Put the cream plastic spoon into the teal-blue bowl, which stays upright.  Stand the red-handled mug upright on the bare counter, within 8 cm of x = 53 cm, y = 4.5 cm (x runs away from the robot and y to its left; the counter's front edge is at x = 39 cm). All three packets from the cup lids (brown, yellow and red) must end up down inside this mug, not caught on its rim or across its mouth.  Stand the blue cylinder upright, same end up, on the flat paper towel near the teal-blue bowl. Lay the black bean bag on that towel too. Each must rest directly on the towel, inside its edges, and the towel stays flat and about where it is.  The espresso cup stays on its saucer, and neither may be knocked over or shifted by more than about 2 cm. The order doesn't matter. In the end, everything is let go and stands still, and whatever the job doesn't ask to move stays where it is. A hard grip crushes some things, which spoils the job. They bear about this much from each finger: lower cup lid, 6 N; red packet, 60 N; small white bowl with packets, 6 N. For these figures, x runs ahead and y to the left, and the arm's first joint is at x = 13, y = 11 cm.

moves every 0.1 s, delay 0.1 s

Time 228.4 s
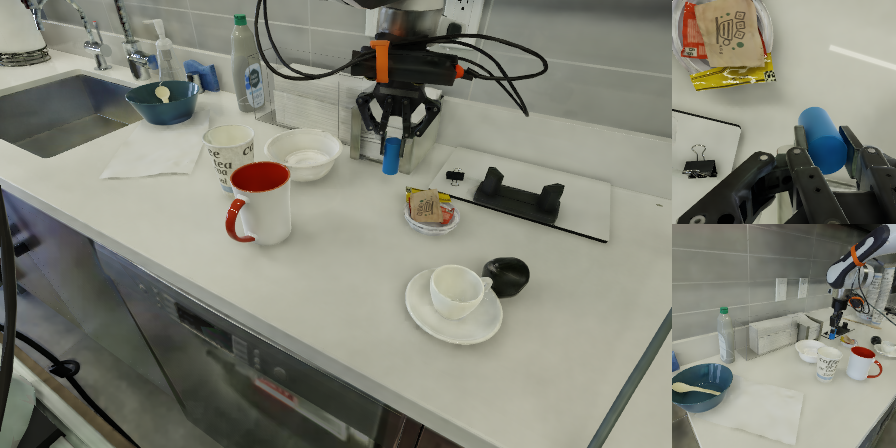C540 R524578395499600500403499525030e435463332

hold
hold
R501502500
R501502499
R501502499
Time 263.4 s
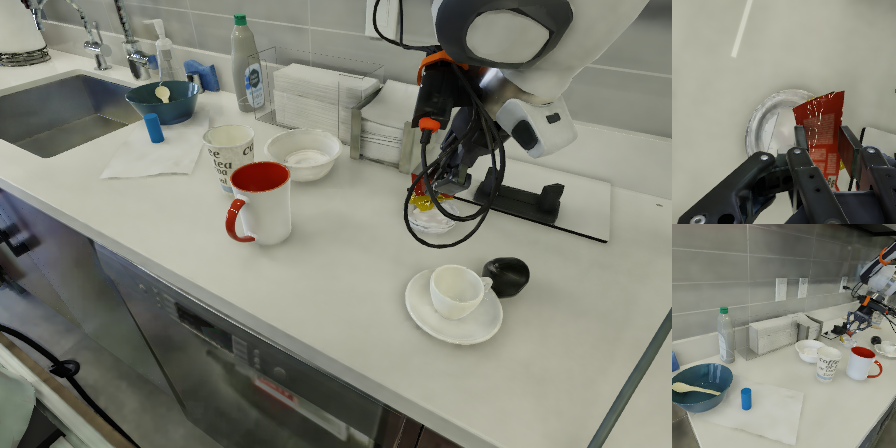C540 R538581374476590535524470592029e449467321

R456480495490501483490
R435470492487502479490
R419462489486502476490
R409459485486502475490
R407460482487502476490
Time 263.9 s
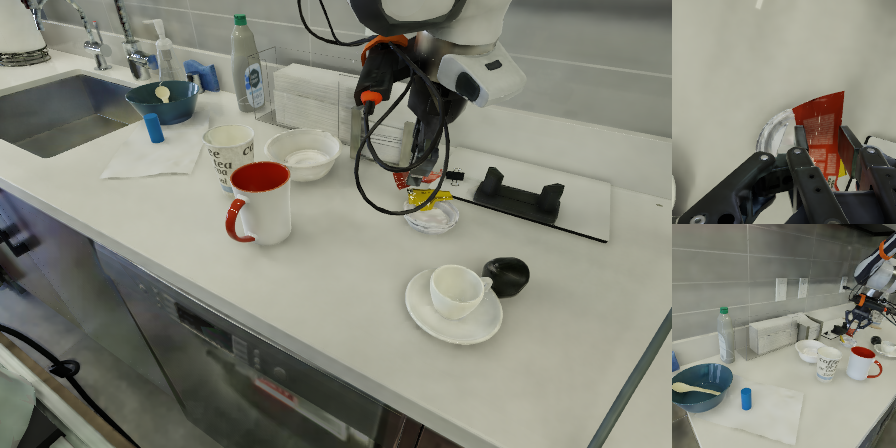C540 R528575374498598518518482597029e434455318

R425472484494501483490
R430475484495501484490
R450483485498501489490
R445480486495501485490
R435476489493500482490
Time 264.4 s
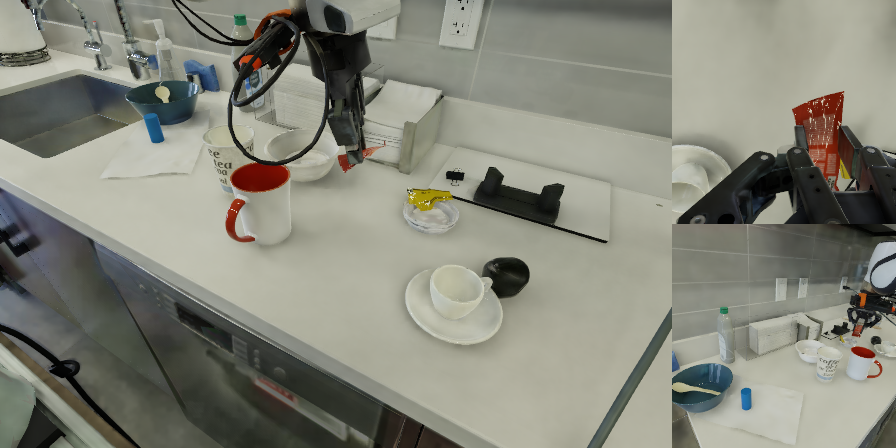C540 R506565369522598502517494598029e413444300

R422477489490500478490
R414480485488501477490
R420491481488501478490
R431501479489501480490
R455506480493501487490
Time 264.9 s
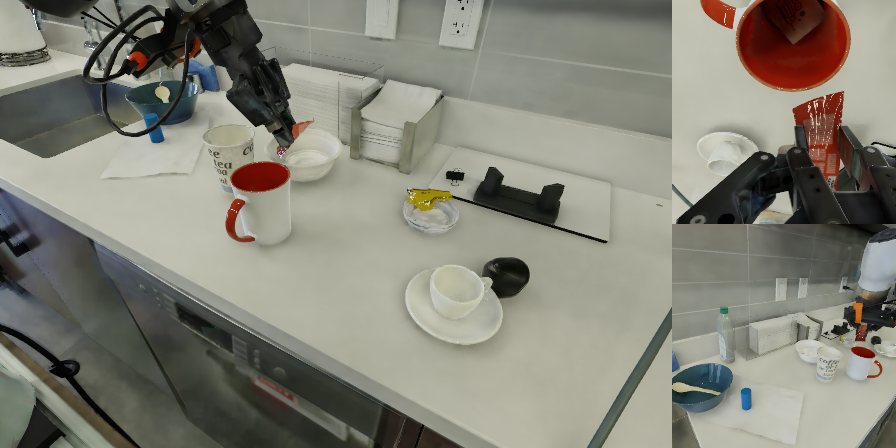C540 R481559369548587488517505598029e400441288

R475506484496500493490
R490503487499500497490
R495501490
R495501491
R494501491
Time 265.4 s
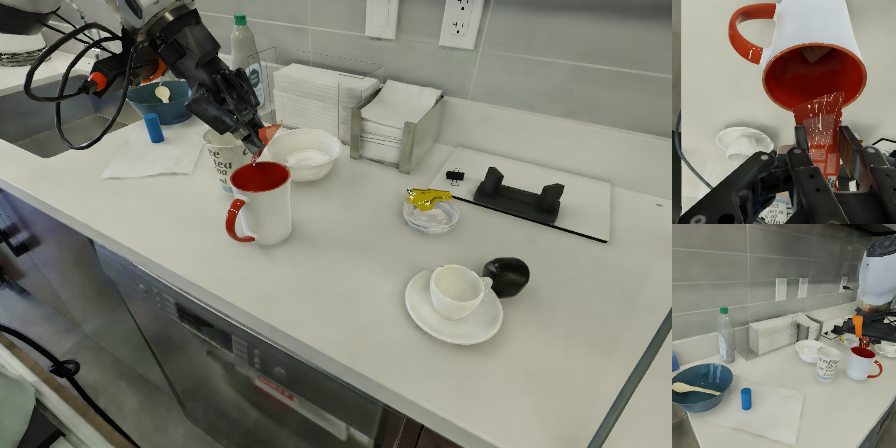C540 R474560366555582484518507598029e396441286

R495501492
R496500494
R497500497
hold
hold
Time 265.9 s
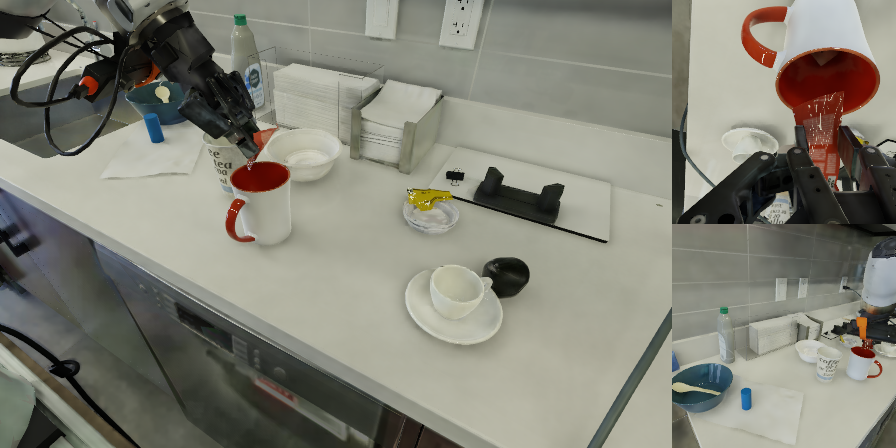C540 R473560364556582484518508598029e394442284

R500501502
R500501503
R500501503
R500501503
R500501503
R500501503
R500501503
R500501503
R500501502
R501511502
R501519501
R500525501
R500521501
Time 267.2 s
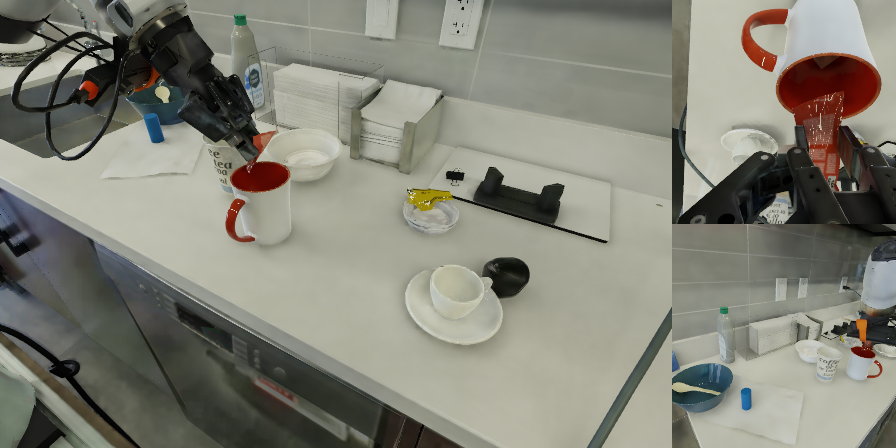C540 R472563364556581483517508598029e395441285

R500520500
R501517499
R502515499
R502514499
R502514499
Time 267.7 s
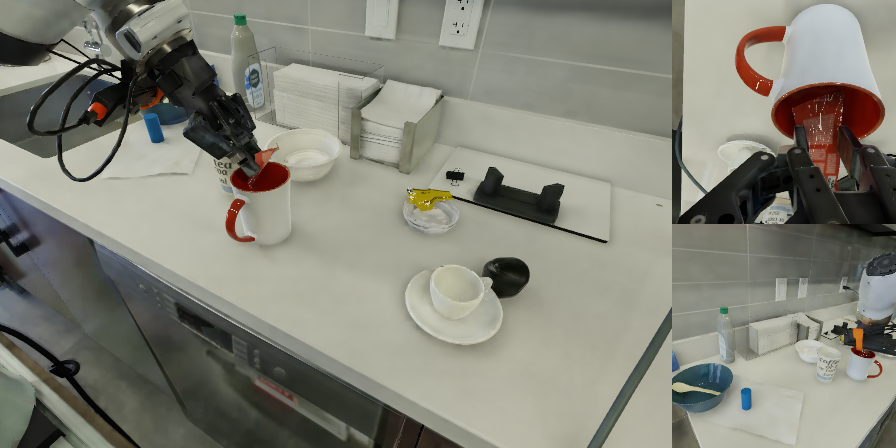C540 R472568364556581483517509598029e398441290

R502513499
R502513499
R501511499
R501508499
R501505499
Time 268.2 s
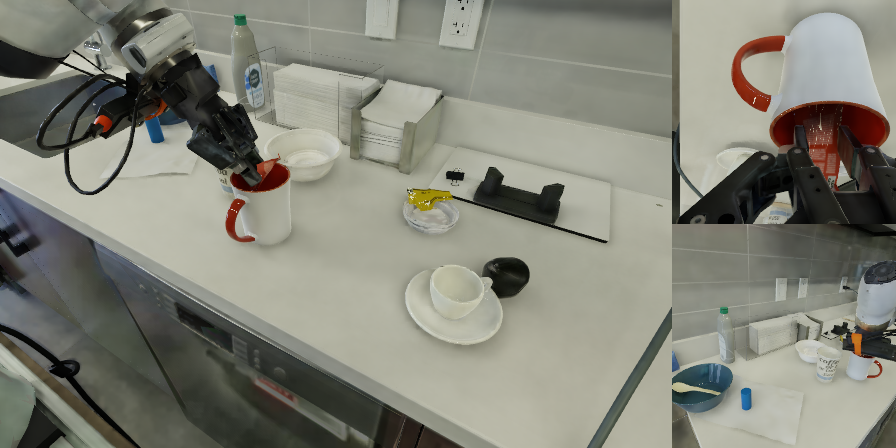C540 R472572364556581483517509598029e400441293

R502503499
R502502499
R501502499501500501514
R500502499500500501509
R499501499500500501509
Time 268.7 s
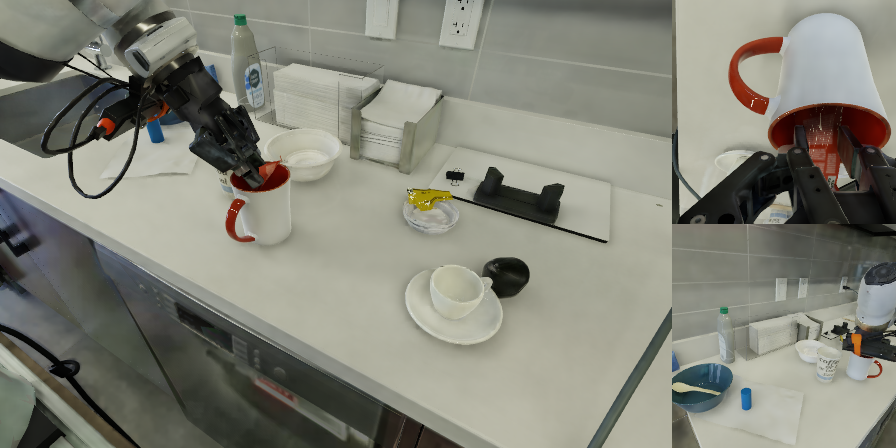C540 R473572364555582484518508598034e400441293

hold
hold
hold
hold
hold
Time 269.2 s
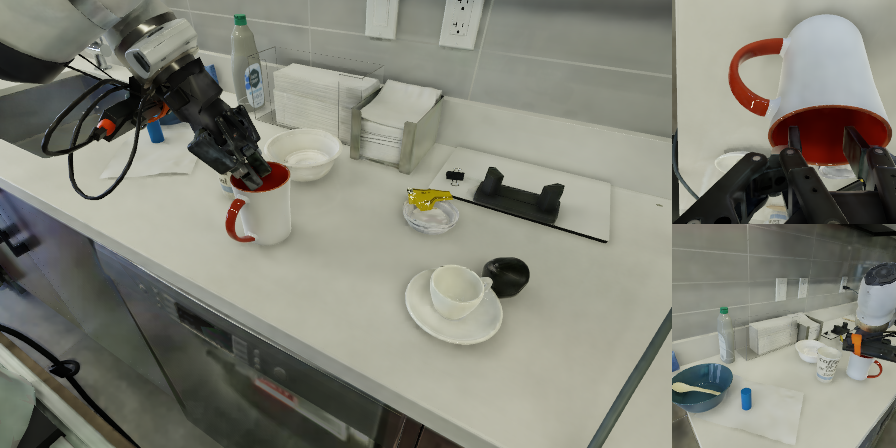C540 R473573364555582484518508598037e400441293

hold
hold
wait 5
R500485500
R500470500500498501500
R519468504503493505500
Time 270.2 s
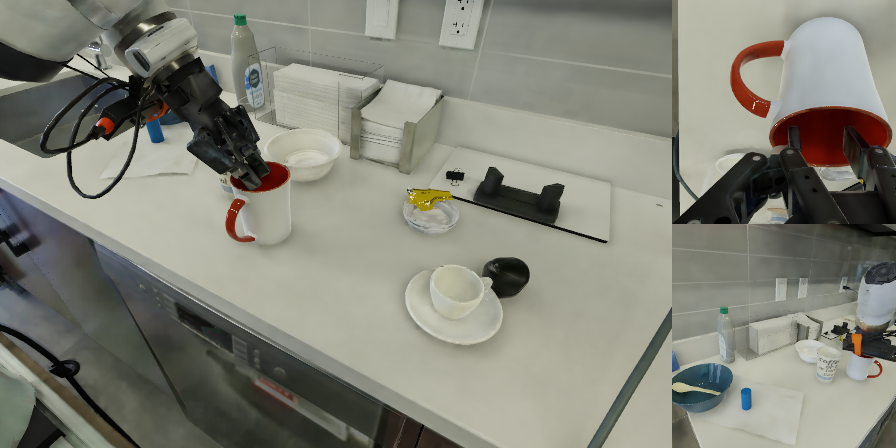C540 R472572364554583484517508598037e400441293

R538471506506487508500
R557485508508484512500
R568499508509482514500
R573509511509482514500
R569515514507483513500
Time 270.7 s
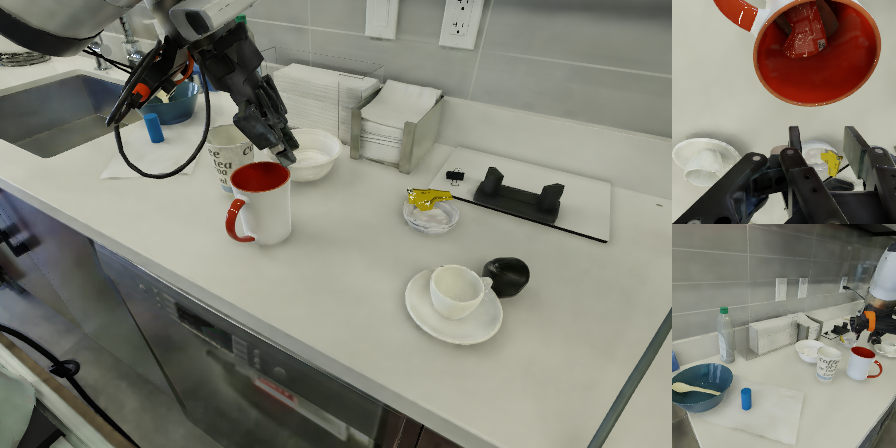C540 R489564367541591504497497600037e402442288

R555516514504487509500
R548517517502487508500
R538515517501489507500
R540514517502488508500
R538513515502489506500
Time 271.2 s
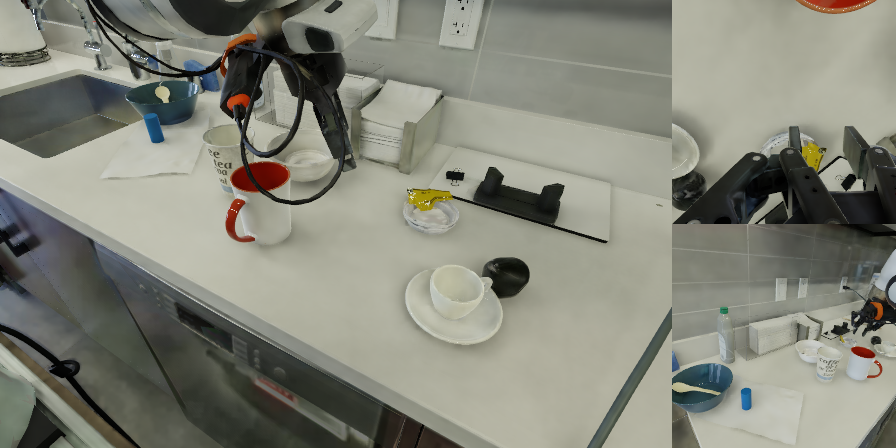C540 R506567369528594517483487598037e413443298

R545514515502487508500
R537513514501489507500
R547515516502486510500
R556517518504483513500
R567519520506481516500
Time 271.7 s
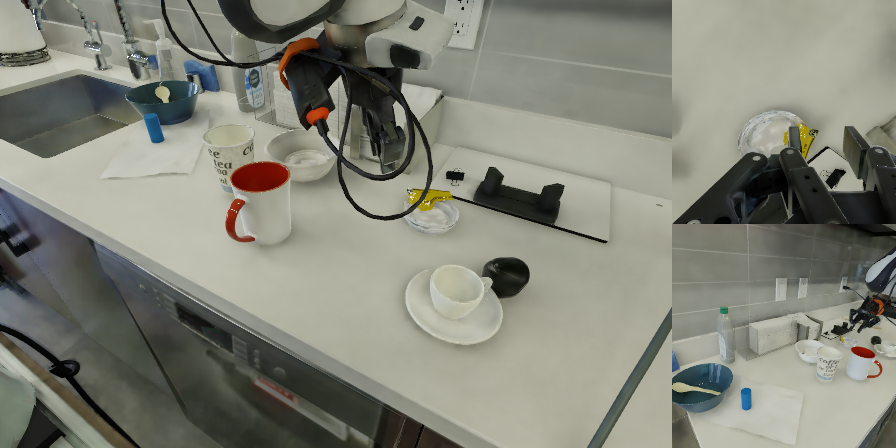C540 R521569372516595528471478593037e424448309

R574523522507479517500
R576528525507479517500
R569532526506480516500
R562535526506481515500
R542529523503487511500
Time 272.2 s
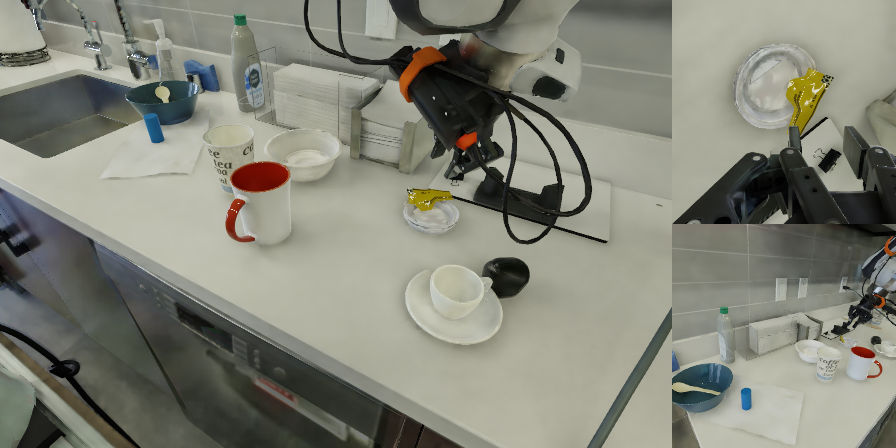C540 R545574375491592539456462581037e444462319

R524522519501492507500
R509513516500495505500
R500506514499496504500
R496502511499497504500
R496502507499498504500
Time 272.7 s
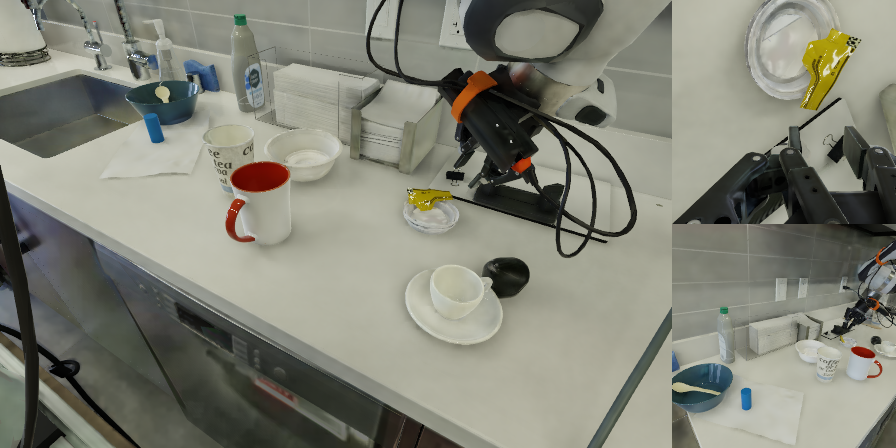C540 R552579379485591540452458577037e455473322

R497504504499499503500
R498505501
R499505500
R499502499
hold
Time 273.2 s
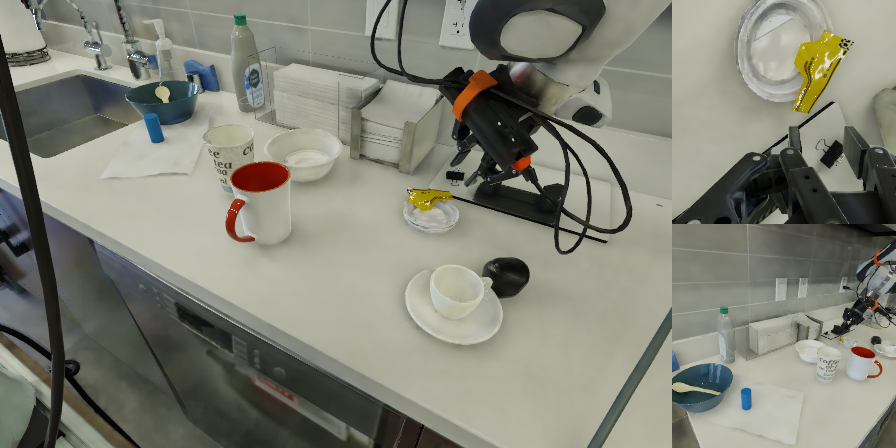C540 R552580381483590539452457576037e456475323

R500498498
R499498498
R499499498
R498499499
R498499499
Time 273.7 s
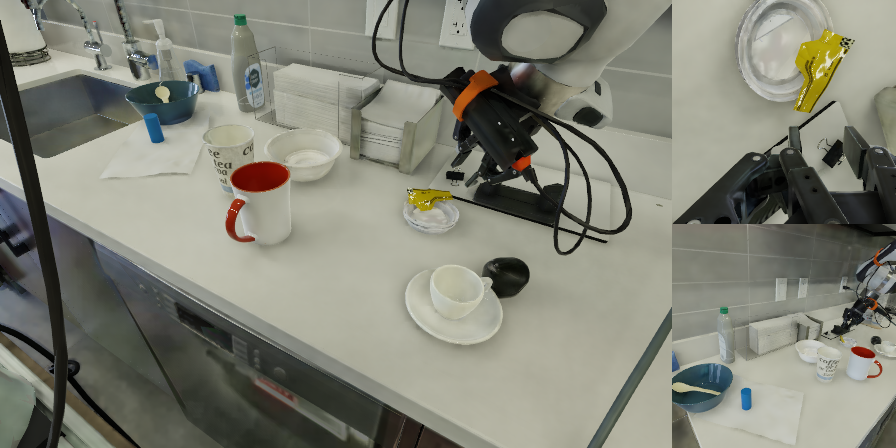C540 R552580380483590539453458577037e456475323

R498499500
R498499500
R498499500
R501507501500502503493
R504515502500505506493
R506520504501506506494
R509524506501505505500
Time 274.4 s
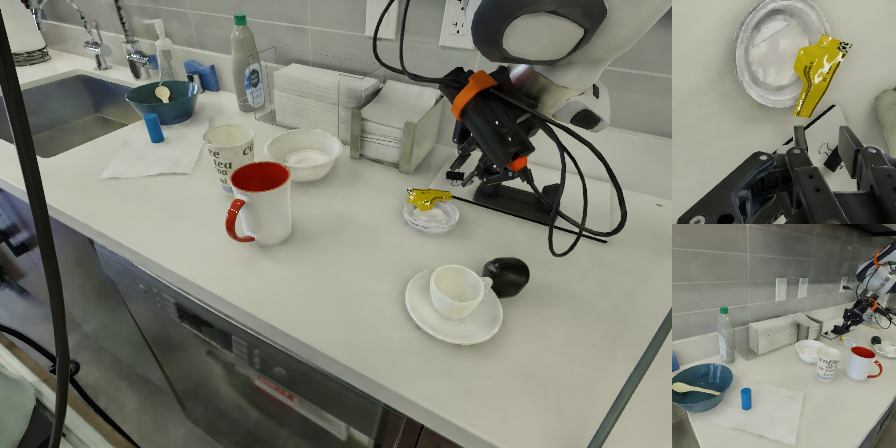C540 R551581380481590539456457579030e457476323

R508524509501503503500
R506522512502502502500
R504519513
R504516513
R504514511
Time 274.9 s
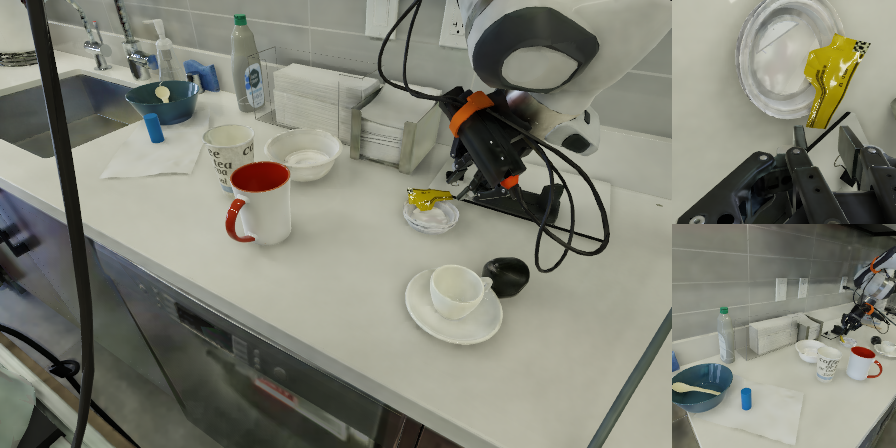C540 R551588382478590538459456580030e460481324

R505513510502502499500
R506511509502502498500
R505511508502502498500
R504510507502502498500
R503510505502502498500
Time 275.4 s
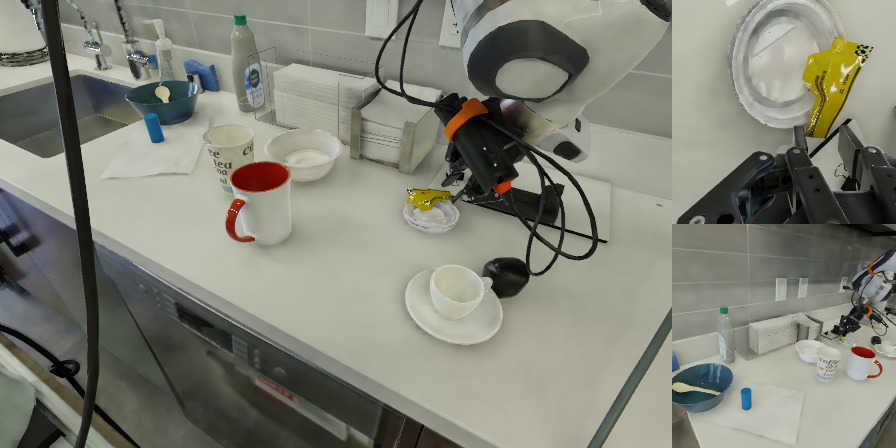C540 R549590383477589538460455580030e460482324

R502509504502502498500
R502508503502502497500
R503507504502502497500
R503506504502502497500
R503506504502502498500
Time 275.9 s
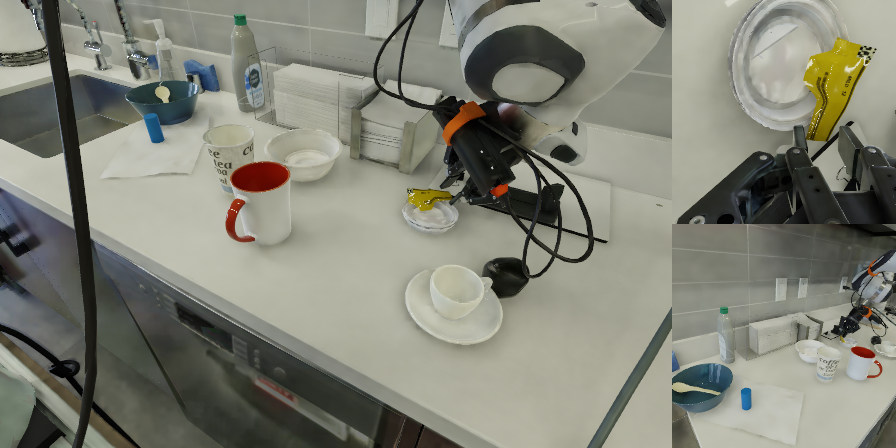C540 R549591383477589539460455580030e460482325

R502505504502501498500
R502505503502501498500
R502505503
R502504502
R501503501
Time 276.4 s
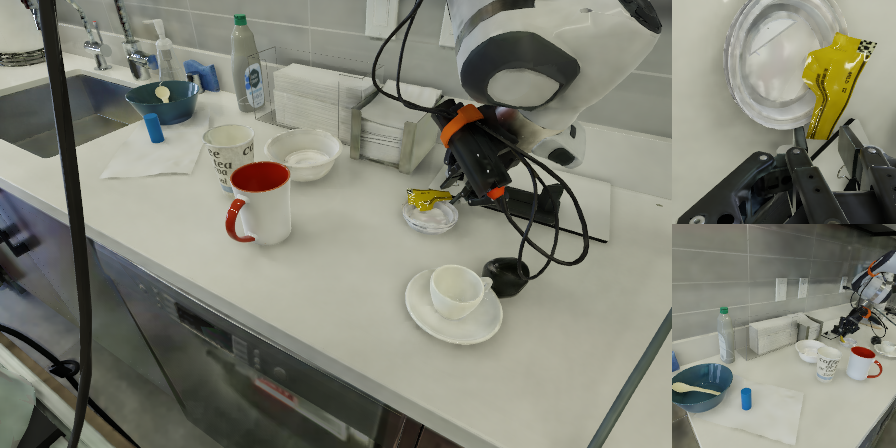C540 R550592384478589540461454580030e460482325

hold
hold
hold
hold
hold
